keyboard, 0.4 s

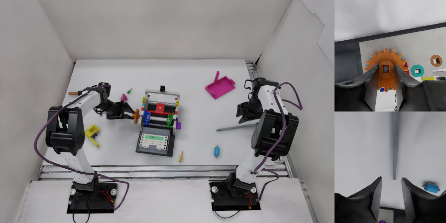R 356 853 487, 8 100 4, 15 3 -99, 30. L -178 867 512, 51 86 9, 14 -18 97, 26. Camera 946, 0 85 53, 100 0 0

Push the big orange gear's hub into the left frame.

R> x1 L> d4 s1 k4 x26
